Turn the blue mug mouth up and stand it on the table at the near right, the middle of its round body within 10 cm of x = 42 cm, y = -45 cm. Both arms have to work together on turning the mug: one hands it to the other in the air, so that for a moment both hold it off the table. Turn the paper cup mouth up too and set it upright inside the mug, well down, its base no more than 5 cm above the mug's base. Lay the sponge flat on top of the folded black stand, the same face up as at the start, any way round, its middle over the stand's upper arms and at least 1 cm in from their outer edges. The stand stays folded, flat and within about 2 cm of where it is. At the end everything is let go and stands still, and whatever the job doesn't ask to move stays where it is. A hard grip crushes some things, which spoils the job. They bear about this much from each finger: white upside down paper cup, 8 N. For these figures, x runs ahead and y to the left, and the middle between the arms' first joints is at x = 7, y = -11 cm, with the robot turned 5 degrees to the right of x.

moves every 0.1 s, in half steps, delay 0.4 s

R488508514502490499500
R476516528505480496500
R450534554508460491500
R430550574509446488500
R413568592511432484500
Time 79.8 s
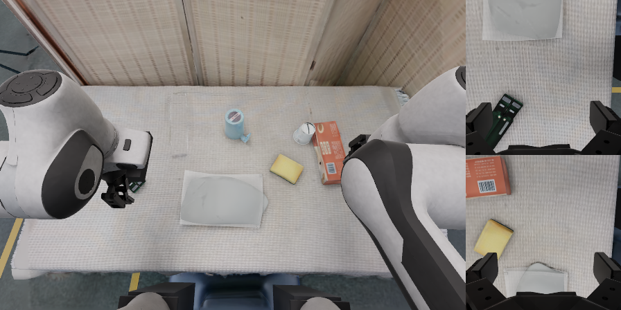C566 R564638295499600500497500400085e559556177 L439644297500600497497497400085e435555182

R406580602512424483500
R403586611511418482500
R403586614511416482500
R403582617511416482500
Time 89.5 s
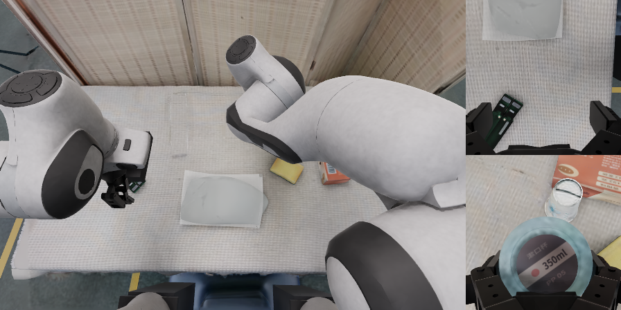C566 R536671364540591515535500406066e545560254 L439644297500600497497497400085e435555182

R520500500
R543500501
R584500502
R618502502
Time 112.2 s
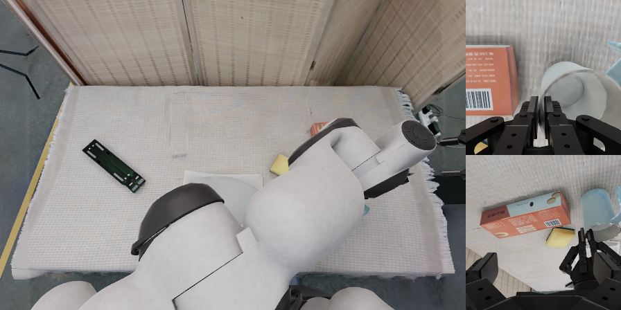C566 R636657318433571520471500404085e596559235 L586691309500600500508500400006e492582251

L502474503502500499540
L502460503502500499540
L497420502502500499540
L491386502500502500533
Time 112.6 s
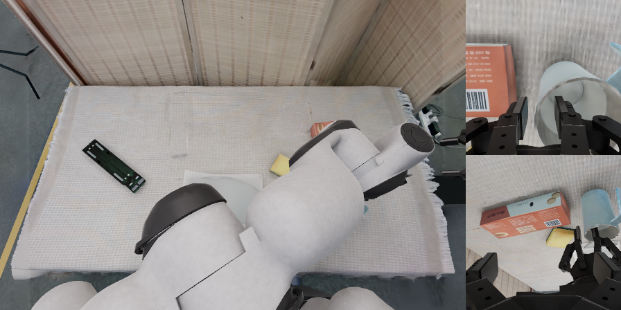C566 R636657318433571520471500404085e596559235 L586693308499600500508500400030e493583251

L450372517498518501525
L412372533500534503516
L371420551498550504507
L341470561495560504500
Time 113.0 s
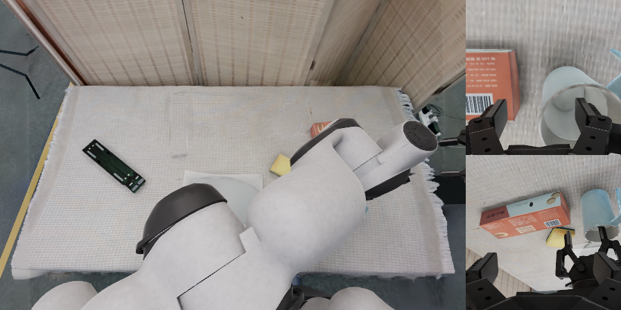C566 R636657318432571520471500404085e596559235 L588690309501600501508501400065e492582251

L324512558494566505500
L326534554494570502500
L345556543496568498500
L361568534498564497500
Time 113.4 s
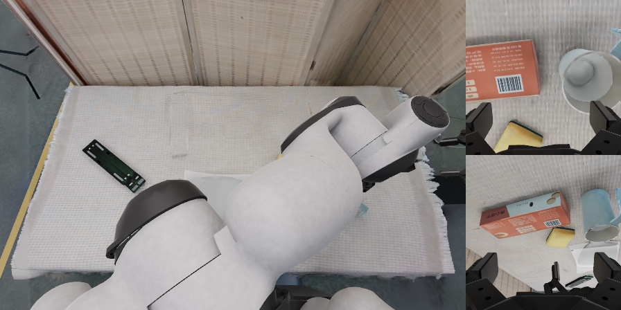C566 R636657318432571520471500404085e596559235 L581677317501600503494503400085e487576251

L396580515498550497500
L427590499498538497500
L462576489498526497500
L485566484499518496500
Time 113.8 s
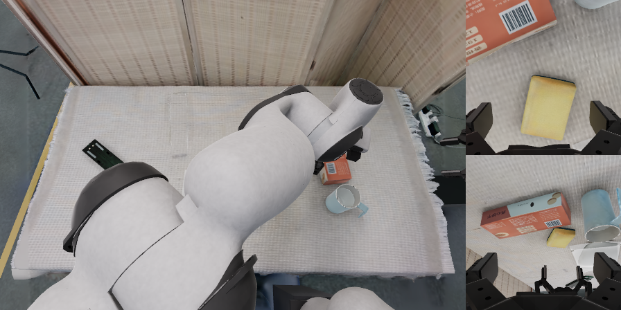C566 R636657318433571521471500404085e596559235 L557685330498600501465500406085e479573256

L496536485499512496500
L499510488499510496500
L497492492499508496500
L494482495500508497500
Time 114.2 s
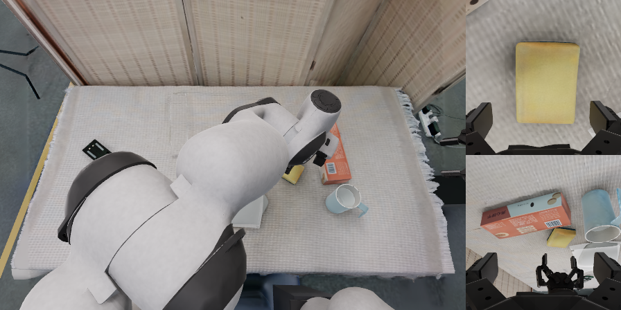C566 R636657318432571520471500404085e596559236 L546699333498600500450499413085e476574260

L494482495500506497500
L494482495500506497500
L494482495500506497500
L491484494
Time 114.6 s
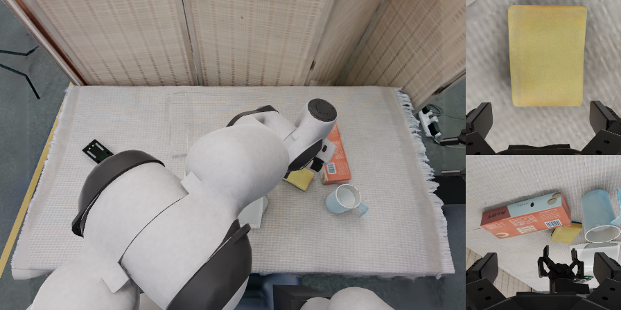C566 R636657318433571521471500404085e596559236 L547704332498600500449499414085e478576262

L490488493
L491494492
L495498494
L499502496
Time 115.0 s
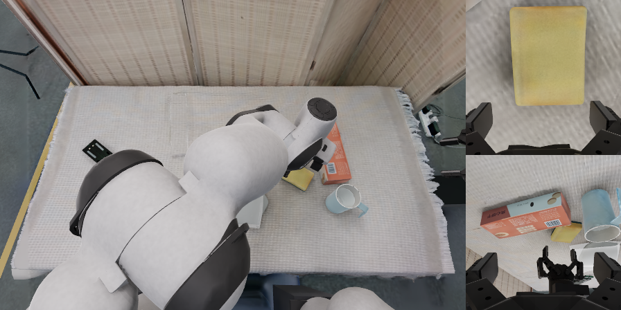C566 R636657318432571520471500404085e596559236 L547703332499600500447500415085e477576262

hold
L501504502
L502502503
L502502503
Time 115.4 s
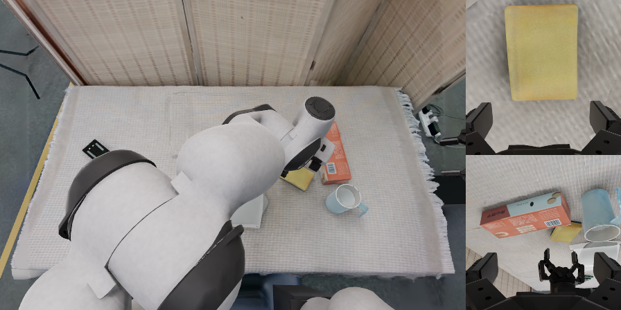C566 R636657318432571520471500404085e596559236 L545701331500600500446500416085e476574261

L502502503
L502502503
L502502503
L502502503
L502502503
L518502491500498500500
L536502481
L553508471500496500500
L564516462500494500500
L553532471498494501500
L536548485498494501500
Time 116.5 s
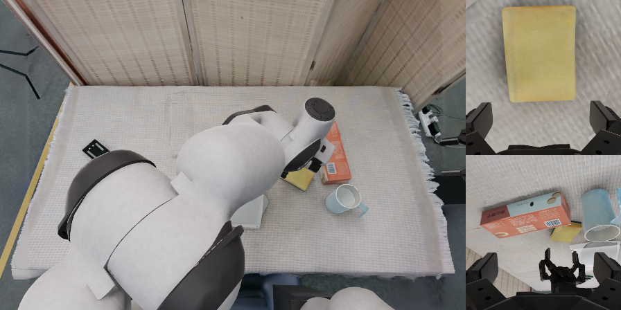C566 R636657318432571520471500404085e596559235 L546702331500600500446500416085e476574261

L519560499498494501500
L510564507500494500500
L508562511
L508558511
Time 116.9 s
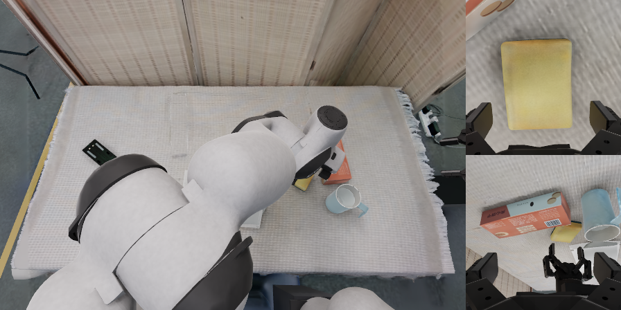C566 R636657318432571520471500404085e596559235 L553703325500600500446500416085e479575259

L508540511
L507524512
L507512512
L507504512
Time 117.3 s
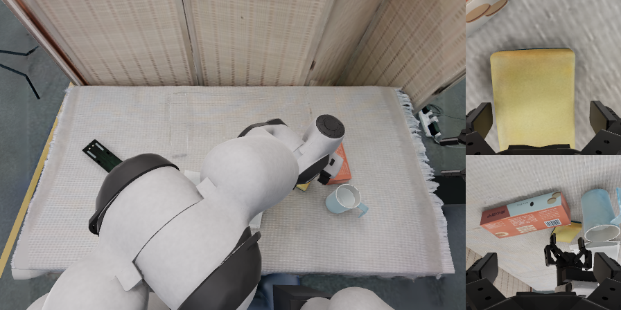C566 R636657318432571520471500404085e596559235 L553711324500600499446500416085e481579261

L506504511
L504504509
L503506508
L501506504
